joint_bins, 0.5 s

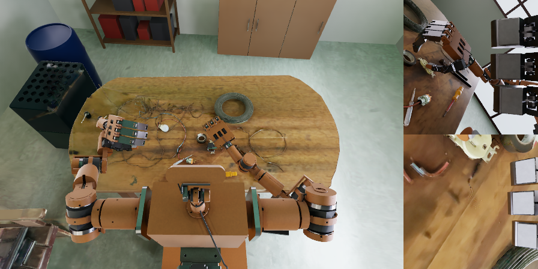R joints 130 -77 -144 -82 -42 17 63, 543 -60 32, 5 -9 -99, -94 33 -8, 58, tips -132 -50 134, -160 -116 132, -135 -143 130, -112 -169 117. L joints -135 -69 -83 31 -149 -142 -75, 387 312 275, 15 -63 -77, 25 -73 64, 35, tips -135 63 125, -133 105 123, -108 131 123, -81 152 113. Camera -196 -31 1283, 53 3 -85, 1 -100 -3

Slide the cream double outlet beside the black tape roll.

127 122 131 132 123 134 127 126 128 128 128 128 128 128 128 128 128 128 128 128 128 128 128 128 128 128 128 71 128 128 128 128 128 128 128 128 128 128 128 128
